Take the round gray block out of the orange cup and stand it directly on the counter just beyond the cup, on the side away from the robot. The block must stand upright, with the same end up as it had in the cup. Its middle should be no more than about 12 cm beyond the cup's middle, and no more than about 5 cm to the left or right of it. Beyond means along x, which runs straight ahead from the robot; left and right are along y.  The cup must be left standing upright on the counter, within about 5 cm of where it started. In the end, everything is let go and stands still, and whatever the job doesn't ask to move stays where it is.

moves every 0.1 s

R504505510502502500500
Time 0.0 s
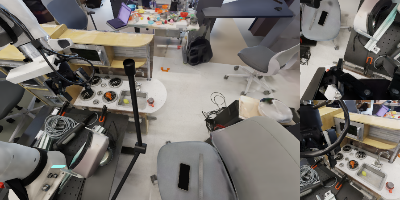C557 R435604315529592473405524482088e377507225

R507510520504505500500
R514517531506508501500
R520522537508511501500
R524523541508512502500
R528525541508513502500
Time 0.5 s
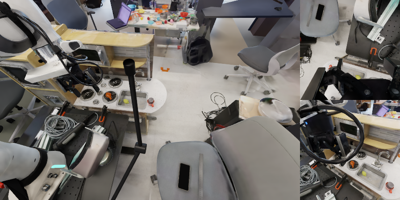C557 R438610325526594479404525492088e380503234

R530526541508513502500
R531527540508513502500
R532528538508513502500
R533528536508513502500
R533529535508513502500
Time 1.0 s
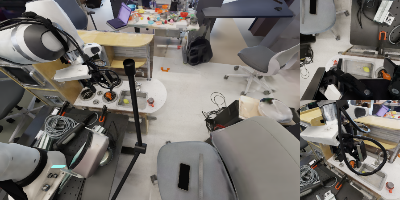C557 R448620337522596486403524507088e387499252

R535529534509513501500
R536530533509513501500
R536531532509513501500
R537531531509513502500
R537532530509513502500
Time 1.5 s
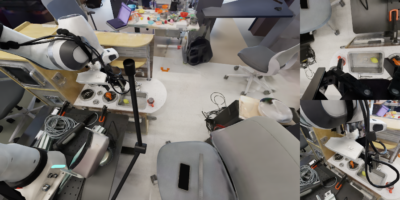C557 R459631347519598494405520523088e395500269

R538532529509513501500
R539533528509513501500
R539534527509513501500
R540534526508512501500
R540535525508511500500
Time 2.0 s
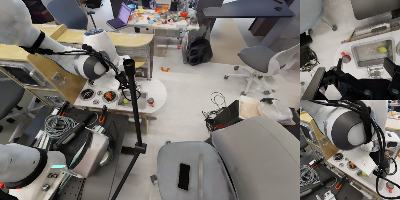C557 R471643355517599502410515540088e404505284

R541535524509510500500
R540536524509510500500
R539537523509510500500
R538538523509510500500
R537538524509510501500
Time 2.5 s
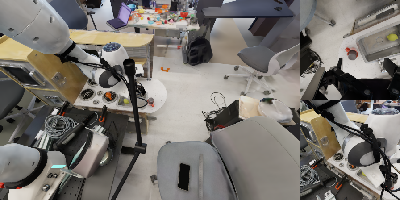C557 R483656361517598509416509554088e414513297

R536539523509510501500
R536540523510510500500
R536540522510509500500
R533541521508508500500
R530538520507506500500
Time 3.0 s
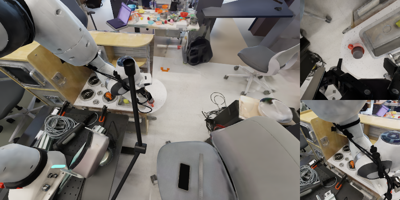C557 R493670366517597516424503565088e426525304

R526533519506505500500
R519522516505503500500
R516518514504501499500
R513515512503500499500
R512514511
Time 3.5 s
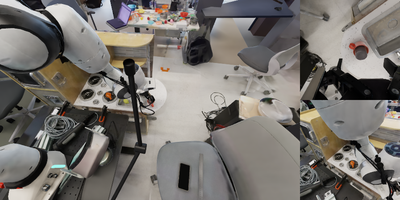C557 R498679369518597519426501567088e432533308

R511513510
R511511509
R510510508
R509510508
R509510507
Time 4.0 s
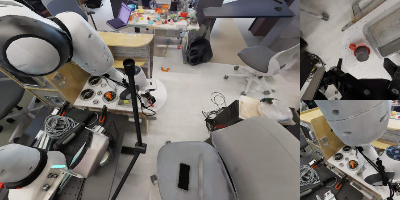C557 R500683370518597519426501567088e434537309

R508509507
R507506506
R507503506
R506501506
R506500505
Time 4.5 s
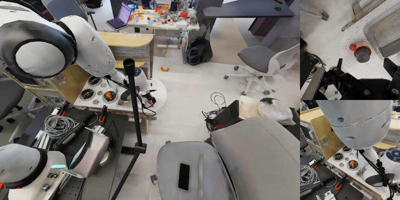C557 R500685371518597519426501567088e435539310

R505499505
R505500504
R504500503
R503501502
R501501501
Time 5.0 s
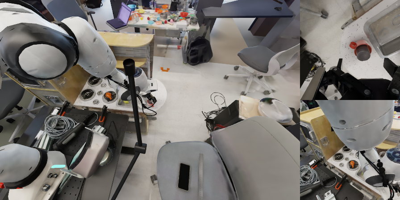C557 R501685372518596520426500567088e436540310

R500500501
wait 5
R502509507
R504518515
R506528519
R506533520
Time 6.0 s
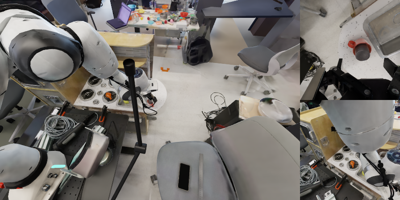C557 R502689375518596521425500566088e437543312

R506533518
R505524513
R506520510
R506516508
R505514507
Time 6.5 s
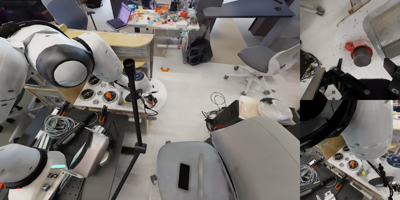C557 R504697379518596521425500566088e439552315

R504513506
R503512506
R503511505
R503511505
R502511504
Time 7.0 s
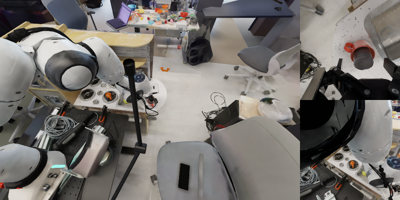C557 R505701380518596522425500566088e440556316

R502509503
R501507503
R501504502
R500502502
hold
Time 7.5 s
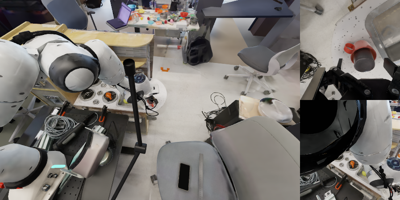C557 R505702381518596522425499566088e440558316

hold
hold
hold
R501501498
R501501498
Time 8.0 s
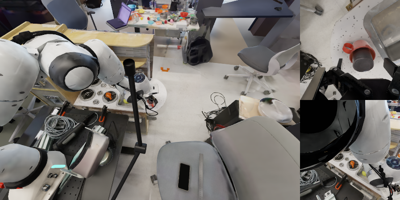C557 R505703382519596521426500567088e440558317

hold
hold
hold
hold
hold
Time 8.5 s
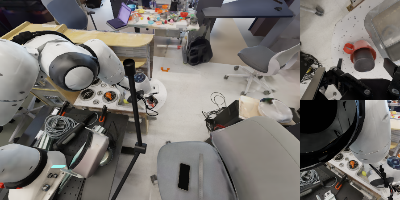C557 R505703381518596520426500567088e440558317

R499500500500500500460
R499500500500500500460
R499500500500500500460
R499500500500500500460
R500500500500500500460
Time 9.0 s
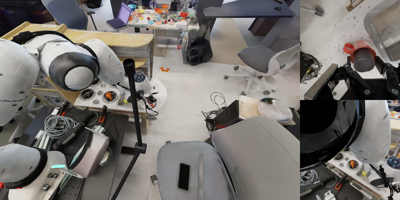C557 R505703381518596520426500567051e440558317

R500500500500500500460
R500500499500500500460
R499501498500500500464
R499501498500500500466
R499501498500500500466
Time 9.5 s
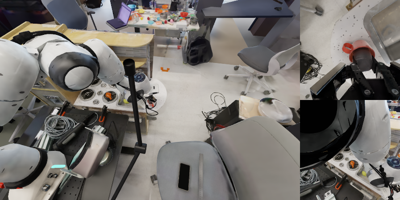C557 R505703382518596521426500567034e440558317

R499501498500500500466
R499501498
R499501498
R499500498
R499500498
R499495497
R498489497
R497477496
R497466495
R497456496
R497450497
R496459497
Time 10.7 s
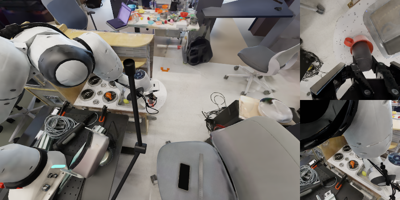C557 R506695381519596521426500567034e438553316

R494471496
R494481496
R494488497
R495490498
R497489499
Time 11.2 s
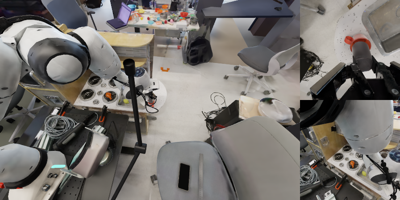C557 R505691381519596521426500567034e437548315

R497489500
R498491500
R498494500
R499498500
hold
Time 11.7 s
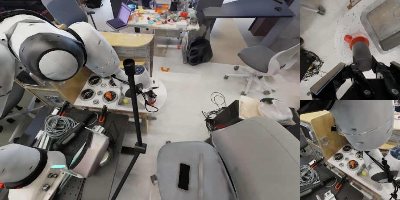C557 R504688380518596521426500567034e437546314

R500503500
R501503501
R502502501
R502502501
R502502501
R502502502
R502502502
R501502502
R502502502
R502502502
R502502501
R502501502
R502501502
R502501502
R502500502
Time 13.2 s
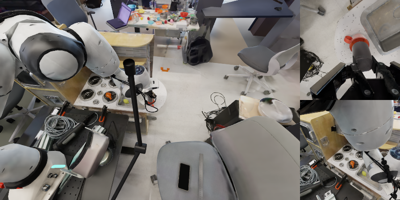C557 R504689380518596520426500567034e436546314

R501500501
R501500501
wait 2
R502500509
R504500517
R506501529
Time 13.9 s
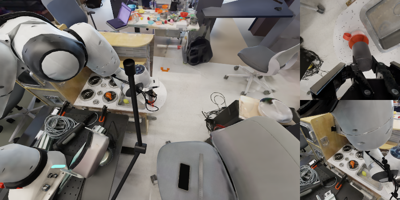C557 R505688383519596521426500567034e436548315

R507503536
R509508540
R510513540
R510522532
R509528523
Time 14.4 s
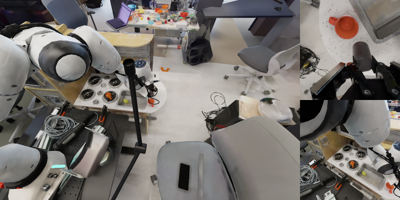C557 R507691397519596522426500567034e435556320

R508529516
R507527509
R506522506
R504517503
R503513502
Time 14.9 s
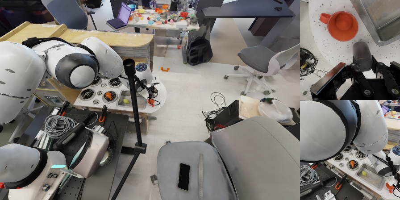C557 R508700400519596522426500567034e436565323

R502510501
R502509501
R501509500
R501510500
R501507499
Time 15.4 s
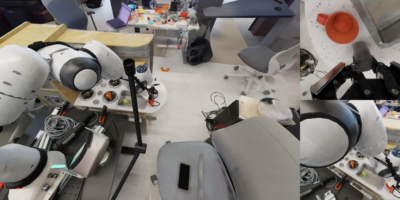C557 R508703400519596521426500567034e436568323

R501505499
R501502499
R501502499
R500502498
R500502498
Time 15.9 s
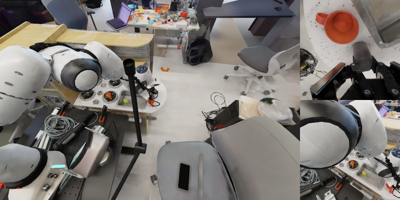C557 R509703401519596522426500567034e436569323

R500502498
R500502498
R500502498
R500502498
R500501498
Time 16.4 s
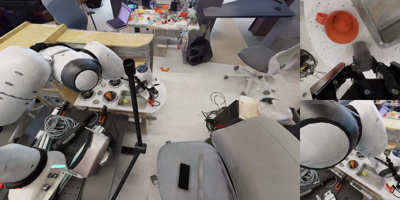C557 R509704401519596521426500567034e436570323

R500501498
R500501498
R500501498
R499501498
R499501499
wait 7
R499501499500500500540
R499501499500500500540
R499501499500500500540
R500499501500500500540
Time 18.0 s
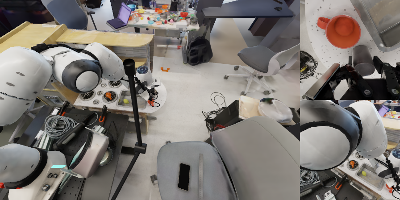C557 R508706399518596520426500567055e436570323

R501494504501500500537
R502491505501500499528
R502492505501500499519
R501493504501500500509
R500494503
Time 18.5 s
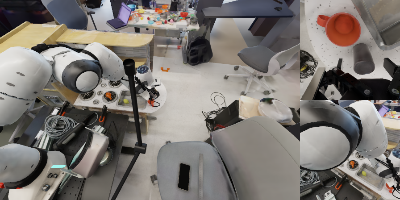C557 R509705400518596520426500567088e436570323

R499496501
R499498500
R498500499
R498501498
R498501498
R498501498
R499501498
R498495496
R497488495
R494476493
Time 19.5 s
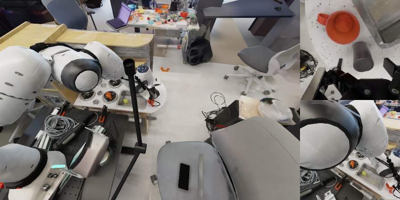C557 R509703400518596521426499568087e436568323

R492465492
R489455489
R487449487
R486454486
R486461486
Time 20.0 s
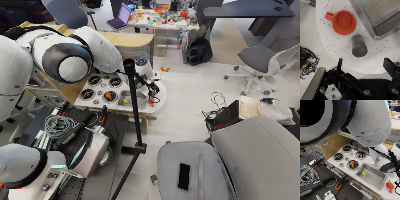C557 R507688398518596521427499568087e435556321

R488475488
R491487491
R494495493
R496499496
R498499498
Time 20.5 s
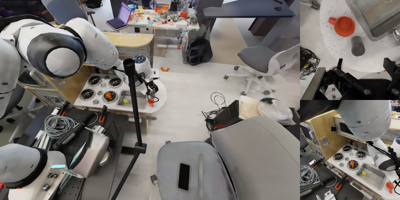C557 R505684396517596521427499568087e433549319

R499498499
R500497500
R500497499
R501498499
R502499498
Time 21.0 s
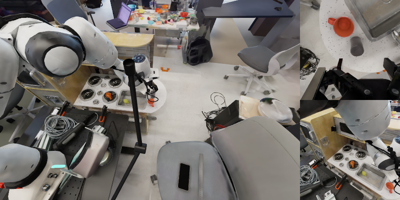C557 R504683396517596521426499568087e433549319

R502500498
R502501499
hold
hold
hold
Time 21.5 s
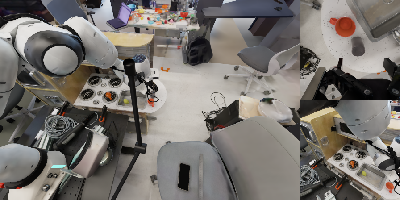C557 R505683396518596520426500567087e433549319

hold
hold
hold
hold
hold
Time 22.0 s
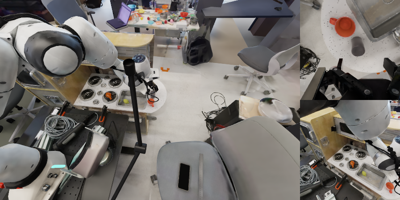C557 R505683396518596520426500567087e432549319

hold
hold
hold
hold
hold
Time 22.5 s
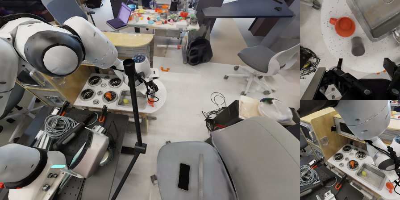C557 R505683396518596520426500567087e432549319

done
